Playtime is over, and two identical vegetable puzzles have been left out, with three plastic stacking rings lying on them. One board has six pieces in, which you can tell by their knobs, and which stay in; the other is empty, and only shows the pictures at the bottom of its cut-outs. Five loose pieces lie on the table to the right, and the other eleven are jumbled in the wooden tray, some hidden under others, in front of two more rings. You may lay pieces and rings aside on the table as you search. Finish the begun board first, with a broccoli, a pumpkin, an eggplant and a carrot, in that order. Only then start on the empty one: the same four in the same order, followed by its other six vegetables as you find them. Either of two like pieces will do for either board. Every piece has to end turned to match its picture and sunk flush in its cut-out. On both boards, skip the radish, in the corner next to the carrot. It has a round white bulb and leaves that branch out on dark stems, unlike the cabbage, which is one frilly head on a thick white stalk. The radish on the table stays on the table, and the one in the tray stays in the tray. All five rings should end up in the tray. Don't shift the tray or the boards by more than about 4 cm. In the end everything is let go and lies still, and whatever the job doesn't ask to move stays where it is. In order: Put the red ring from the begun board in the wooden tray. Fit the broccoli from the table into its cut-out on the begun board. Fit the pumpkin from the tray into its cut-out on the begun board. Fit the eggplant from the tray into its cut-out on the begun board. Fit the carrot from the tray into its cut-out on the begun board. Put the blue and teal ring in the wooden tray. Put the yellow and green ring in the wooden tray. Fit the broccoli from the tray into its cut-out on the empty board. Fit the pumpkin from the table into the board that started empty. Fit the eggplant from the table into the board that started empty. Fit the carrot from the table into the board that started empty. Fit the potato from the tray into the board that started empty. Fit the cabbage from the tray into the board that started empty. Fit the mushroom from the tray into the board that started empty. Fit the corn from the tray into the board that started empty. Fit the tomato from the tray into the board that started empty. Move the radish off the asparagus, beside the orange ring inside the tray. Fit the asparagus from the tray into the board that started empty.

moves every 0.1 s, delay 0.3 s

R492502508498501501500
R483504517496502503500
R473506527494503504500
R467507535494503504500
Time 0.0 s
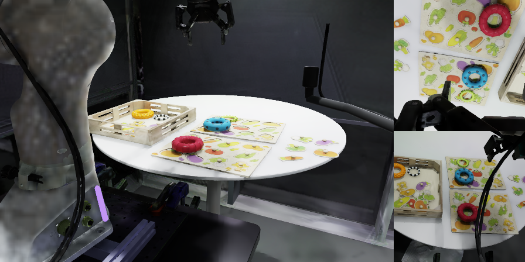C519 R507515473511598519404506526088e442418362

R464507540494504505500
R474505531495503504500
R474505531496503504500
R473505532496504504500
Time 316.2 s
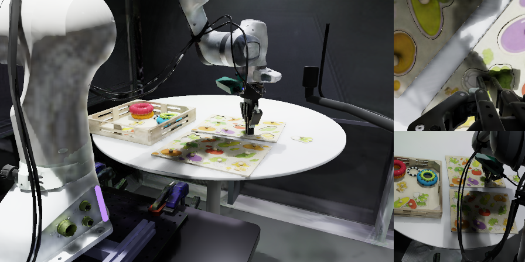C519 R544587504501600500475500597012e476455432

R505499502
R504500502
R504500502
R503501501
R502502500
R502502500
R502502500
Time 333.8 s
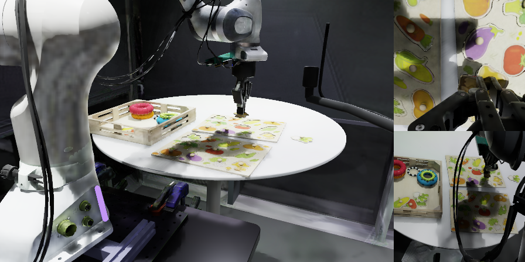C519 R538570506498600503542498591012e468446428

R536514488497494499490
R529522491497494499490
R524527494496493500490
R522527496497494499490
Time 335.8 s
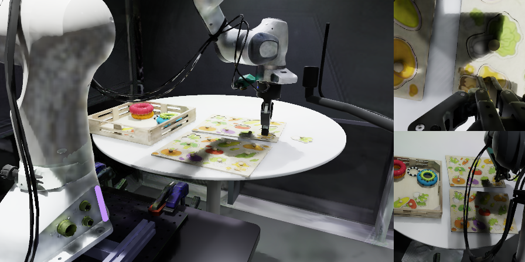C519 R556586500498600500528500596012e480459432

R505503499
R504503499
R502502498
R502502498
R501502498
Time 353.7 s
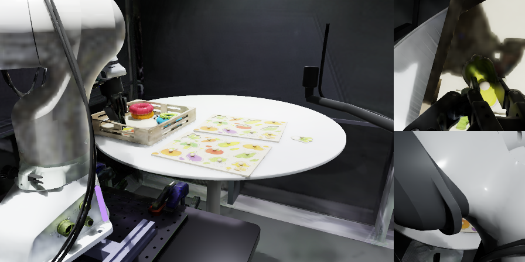C519 R434586513517598496516501599027e424443427

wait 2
R500500500500500500474
R500500500500500500474
R500500500501500500478
R500500500501500500487
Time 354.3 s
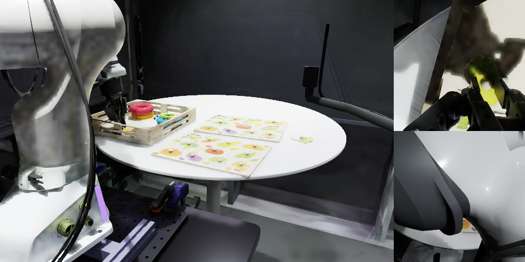C519 R434586512517598496516501599025e424443427

R500500500501500500488
R500500501501500500488
hold
hold
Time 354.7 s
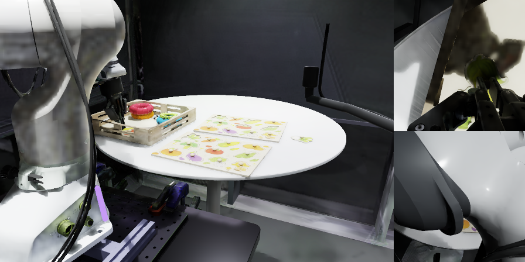C519 R434586512517598496516501599012e424443427

hold
hold
hold
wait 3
R500489500
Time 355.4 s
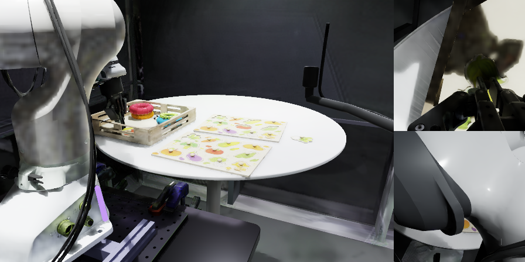C519 R434586512517598497516501599012e424442427

R500477500
R510459501499499500490
R520444501498497500490
R536452502498496500490
R546465503498495500490
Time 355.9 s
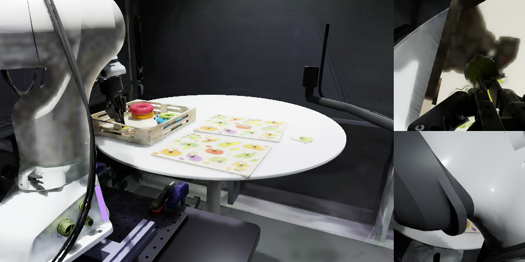C519 R434584513516599498516500599012e425441426

R554481503498494499490
R545494501497495498490
R544499502497495498490
R544501505497494498490
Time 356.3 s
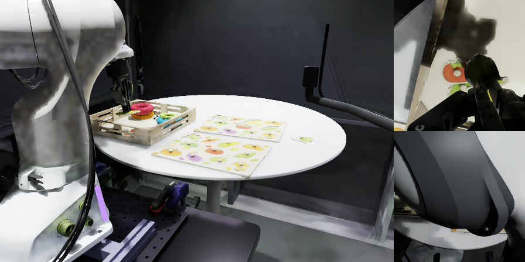C519 R441571516514599499515499599012e429436421

R549501508497494499490
R542501510498495499490
R545501513498495499490
R546502515498495499490
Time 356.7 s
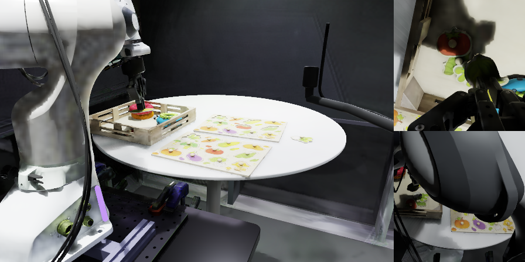C519 R455569516514599498512500599012e434435421

R549504517498494499490
R541505516498495499490
R543506516498495499490
R544506517498495500490
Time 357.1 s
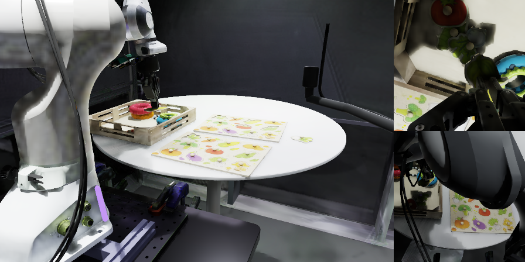C519 R467568518514599499509500600012e438436423

R548506518498495500490
R540506516498496501490
R541506516497496501490
R542506516497495501490
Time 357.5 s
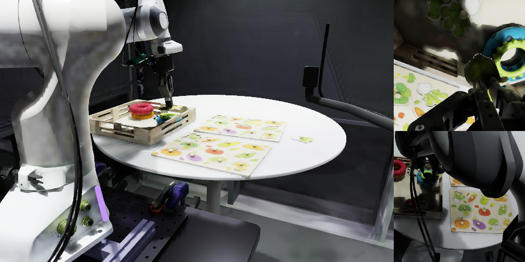C519 R478568520514599500506499600012e442437425

R546506518497495501490
R538506516497496501490
R539507516497496502490
R540507516497495502490
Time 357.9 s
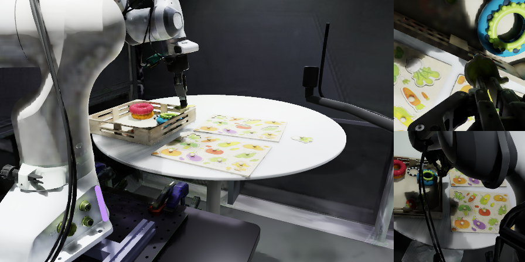C519 R490568522514599500503499600012e446440427

R544507517497495502490
R537508515497496502490
R539508516498496502490
R540509517498495503490
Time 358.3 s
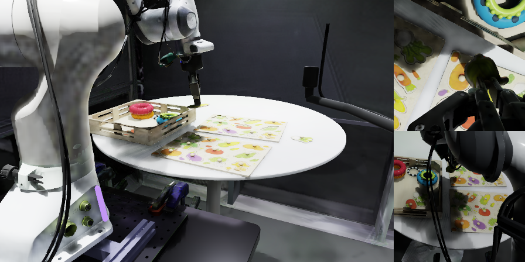C519 R502568525514599500501500600012e451443430

R545508518498495503490
R538508516497495503490
R540508516497495502490
R541509517498495502490
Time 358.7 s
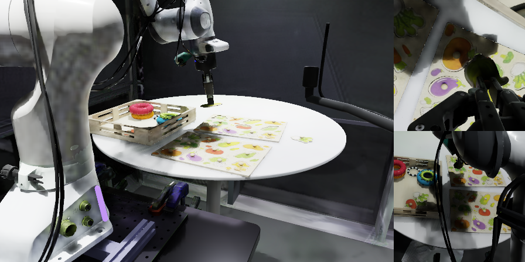C519 R515567528513599501498500600012e457448433

R544509518498495502490
R537510516498495503490
R539511516498495503490
R541512517498495503490
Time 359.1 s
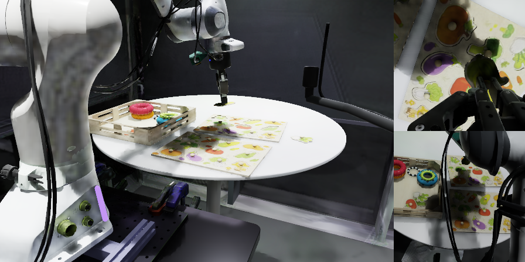C519 R526567530513599500496500600012e462452435

R545513518498495503490
R537513516498495502490
R533525515498495502490
R526534514498495502490
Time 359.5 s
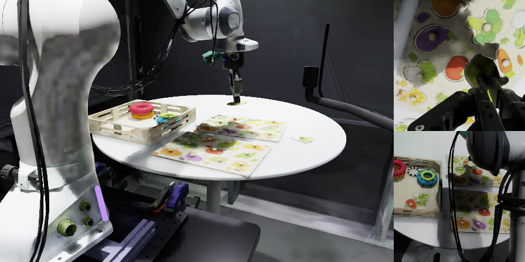C519 R537567533512599500493500600012e469459438

R522538513499495503490
R519537512499495503490
R513534509499495503490
R508529508499496502490
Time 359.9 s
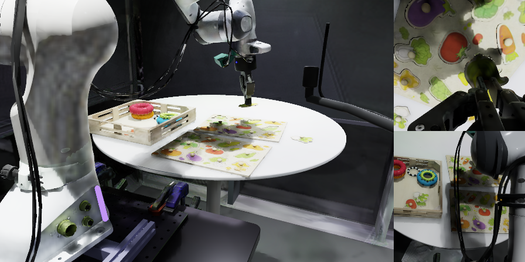C519 R547571535512599500491501600012e475468440

R503525506499496502490
R500522506499497502490
R499520505499497502490
R500517504499497502490
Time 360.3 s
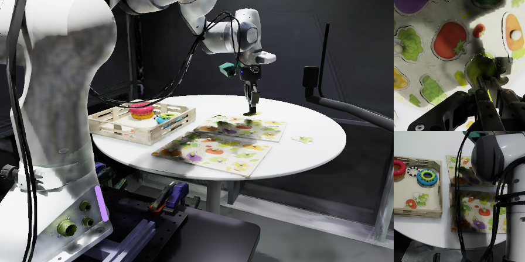C519 R551579536511599501488501599012e479477442

R501516503499497502490
R501516503499497502490
R500515503499497502490
R500515502499498502490
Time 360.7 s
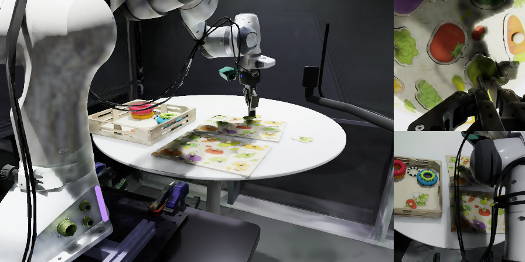C519 R551582537511599500488501599012e479479442

R499514502
R500513502
R500511502
R500510502
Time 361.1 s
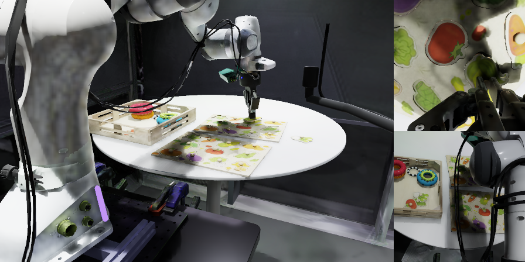C519 R551584537511599500487501599012e480481442

R499510502
R499509502
R499508502
R500505502
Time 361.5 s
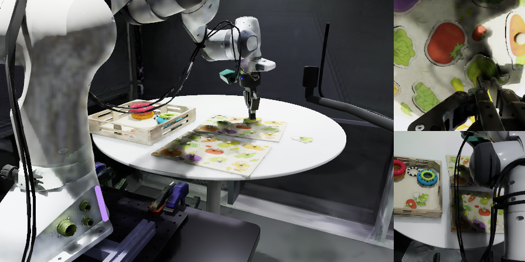C519 R551584537510599500487501599012e480482442

R501502502
hold
hold
R499502499
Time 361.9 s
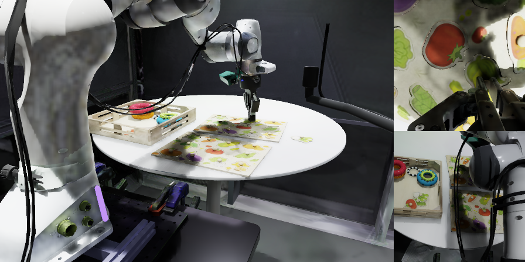C519 R551586538509600500486502599012e480484443

R499501499
R499501499
hold
hold
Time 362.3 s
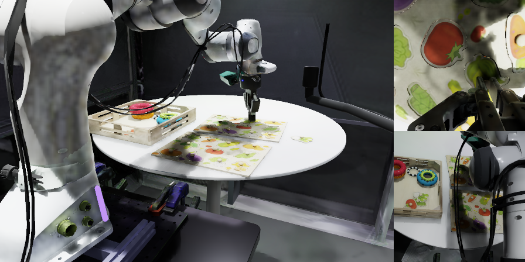C519 R551586538509600500485502599012e481486443

R499501500
R500501501
R500501502
R501501502
R501501502
R501501503
R501501503
R502500503
R502500503
R502499502
R502499501
hold
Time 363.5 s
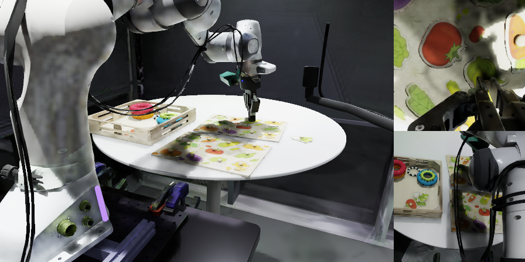C519 R551587539509600500485502599012e481487443

R501500500
R500501499
R499501498
R499501498
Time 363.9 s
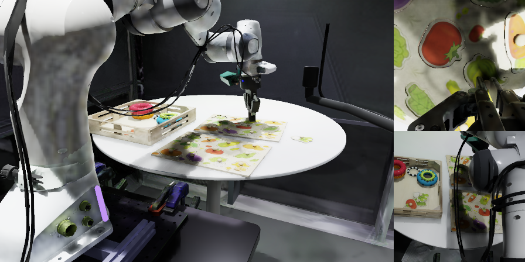C519 R552587539509600500485502599012e481488443

R499501498
R499501498
R499501498
R499501498
R499501498
R499501498
R499501498
R499501498
R499501498
R500500499500501500515
R500500500500501500515
R500500500500501500514
R500498501501501500505
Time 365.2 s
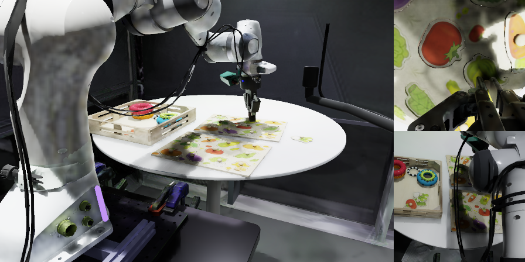C519 R552587539509600500485502599012e481488443

R500498502
R500498502
R500498502
R500498502
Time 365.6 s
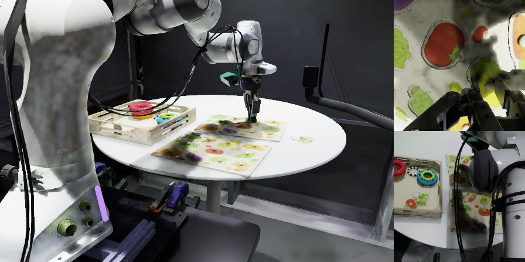C519 R552587538509600499485502599027e481488443

R500498502
R500498501
hold
R500498500
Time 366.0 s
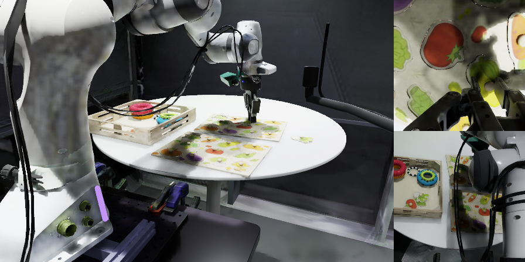C519 R552587539509600500486501599026e481488443

R500498499
R500498499
R500498499
R500498499
R500498499
R500498499
R500498499
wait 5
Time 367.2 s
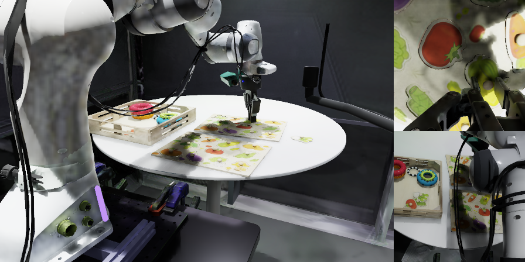C519 R552587539509600500486501599026e481488443

hold
hold
R499488500
R499477500499498500500
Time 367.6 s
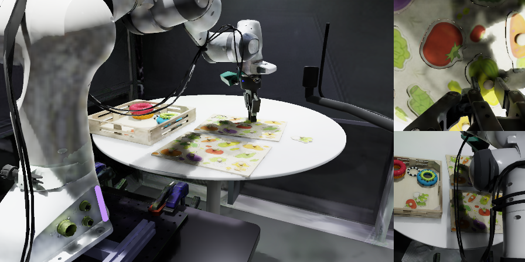C519 R552587539509600500486501599026e481487443

R488459497499493500500
R477447493498487500500
R462455486497484500500
R452468482496484499500
R448483477496485499500
R459495478496487498500
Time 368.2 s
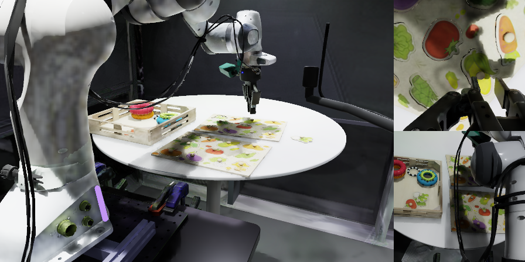C519 R550577540508600502481499598026e479480442

R462499477497488497500
R464499478498487497500
R461497478498486497500
R469495482498488497500
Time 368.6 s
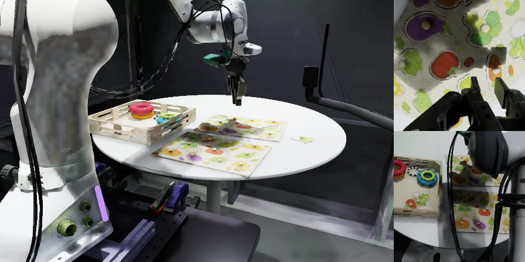C519 R535571537507600501469501595026e472464439

R467493482499488497500
R467493483499488497500
R463493483499486497500
R471494486499488497500
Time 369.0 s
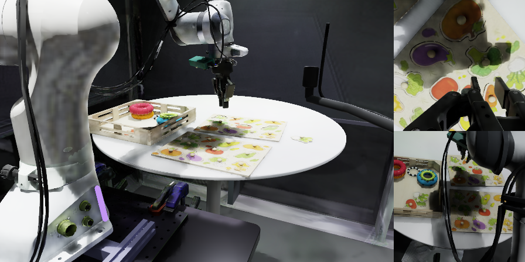C519 R523572532506600501460502591026e466455436

R470493487499488496500
R470493487500488496500
R466493487500487496500
R474493489500489497500
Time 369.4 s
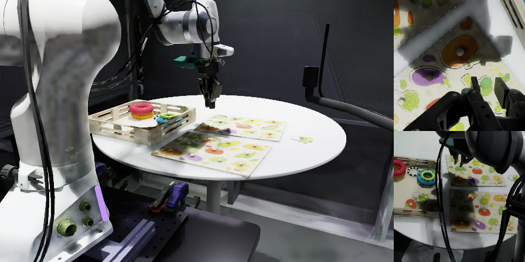C519 R509571528506600500449503586026e461448432

R473493489500488497500
R472492490500487497500
R468493489500486496500
R475493492500489496500
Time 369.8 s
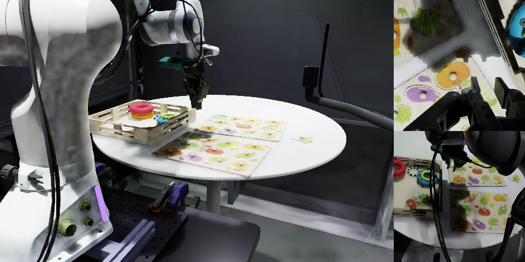C519 R498571524506600500442503581026e457443429

R473493493501489497500
R472492493501488497500
R469492493501487497500
R476492495501489497500
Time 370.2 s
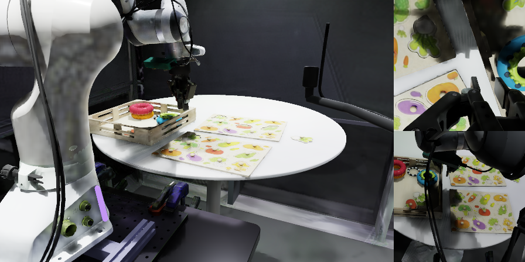C519 R486571520507600500434504575026e453439425

R474492496501489497500
R472492496501488497500
R468493495501487496500
R475493498501489497500
